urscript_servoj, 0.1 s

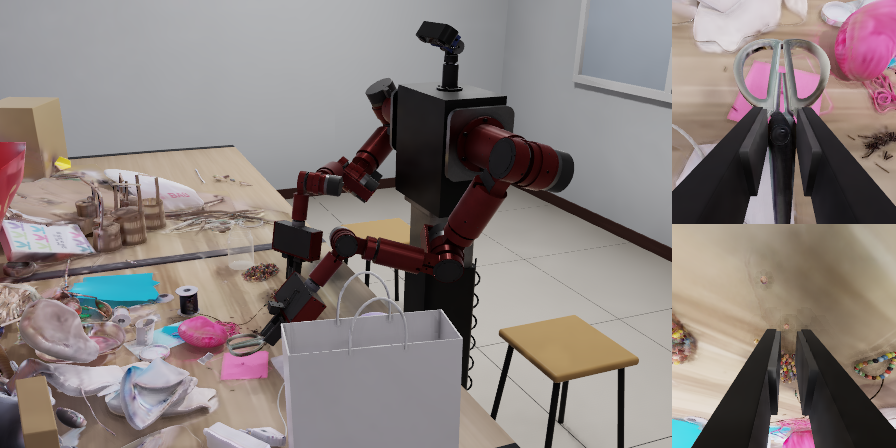R joints 150 -120 35 39 30 -86 27, 442 -60 41, 15 9 -98, -51 86 0, 11. L joints -107 -113 105 -84 29 65 -18, 604 302 66, 68 -1 -73, -1 -100 1, 20. Camera 938 1681 857, -32 -88 -34, -94 34 0
servoj([2.6109, -2.0952, 0.6091, 0.6785, 0.5225, -1.5096, 0.4692]) # right
rq_move(220) # right
servoj([-1.8648, -1.9734, 1.8397, -1.4627, 0.5121, 1.1361, -0.3072]) # left
rq_move(189) # left

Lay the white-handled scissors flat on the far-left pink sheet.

servoj([-1.9785, -1.9401, 1.7984, -1.2333, 0.5007, 1.0080, -0.3906]) # left
rq_move(209) # left
